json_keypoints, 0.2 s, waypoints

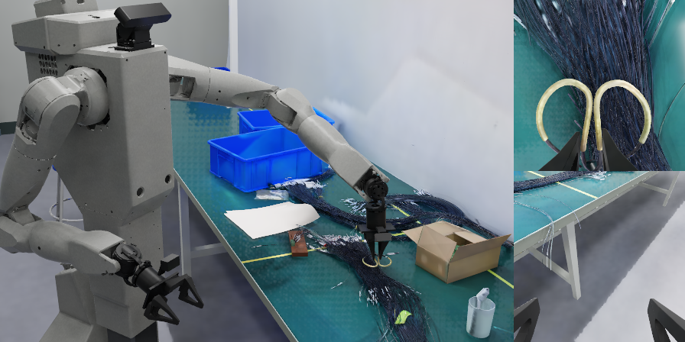R 453 -260 117, 93 -2 -36, -1 -100 3, 89. L 693 342 61, 12 -9 -99, -83 -56 -5, 18. Base. Camera 1238 -1206 915, -50 80 -34, 85 53 0
{"right": {"points": [341.3, -257.4, 160.2, 453.9, -205.7, 115.1, 452.4, -314.5, 118.3]}, "left": {"points": [678.7, 353.1, 179.2, 677.3, 331.8, 59.6, 708.6, 353.0, 61.5]}, "base": [0.0, 0.0, 0.000]}

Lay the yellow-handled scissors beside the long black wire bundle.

{"right": {"points": [341.3, -257.4, 160.0, 453.8, -205.7, 114.9, 452.3, -314.5, 118.0]}, "left": {"points": [700.3, 367.8, 167.8, 707.7, 352.6, 48.6, 724.1, 364.1, 49.8]}, "base": [-0.1, 0.0, 0.000]}
